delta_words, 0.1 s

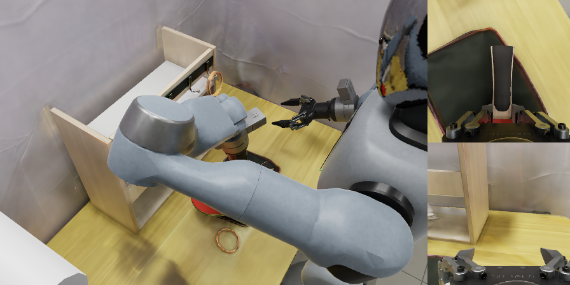R 199 855 863, -82 44 36, 40 0 91, 91. L 92 914 660, 22 97 11, 51 -1 -86, 25. Camera 1006, 0 75 66, 100 0 0

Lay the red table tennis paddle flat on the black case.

R right 0 close 1 L right 14 down 1 away 25 tipleft 1 close 25
